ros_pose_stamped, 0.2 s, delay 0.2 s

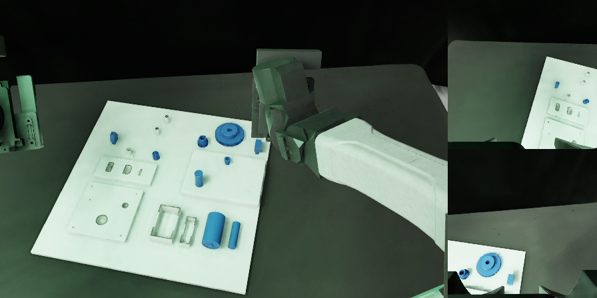R 381 -169 144, 85 -14 -52, -16 -99 1, 45. L 334 254 212, 72 1 -69, 1 -100 0, 74. Camera -121 -8 717, 62 -8 -78, -13 -99 0
right_pose: {position: {x: 0.3808, y: -0.1689, z: 0.1444}, orientation: {x: 0.868, y: -0.067, z: 0.490, w: 0.043}}
right_gripper: {position: 0.0449}
left_pose: {position: {x: 0.3337, y: 0.2539, z: 0.2116}, orientation: {x: -0.920, y: -0.003, z: -0.392, w: 0.003}}
left_gripper: {position: 0.0739}

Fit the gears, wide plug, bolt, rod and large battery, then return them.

right_pose: {position: {x: 0.4018, y: -0.1498, z: 0.0885}, orientation: {x: 0.837, y: -0.121, z: 0.527, w: 0.082}}
right_gripper: {position: 0.0446}
left_gripper: {position: 0.0740}
